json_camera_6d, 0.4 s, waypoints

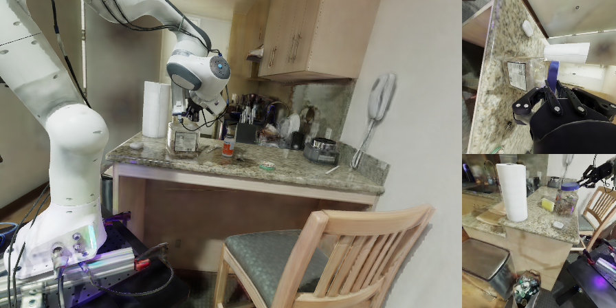R -171 -168 972, -41 22 88, -7 -97 21, 24. Camera 336, 15 -95 -28
{"arm": {"position": [-0.171, -0.168, 0.972], "rotation": [-0.908, -0.023, -0.419, -0.073, -0.975, 0.212], "gripper": 0.024}}

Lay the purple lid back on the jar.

{"arm": {"position": [-0.171, -0.159, 0.970], "rotation": [-0.899, -0.009, -0.437, -0.082, -0.979, 0.189], "gripper": 0.036}}
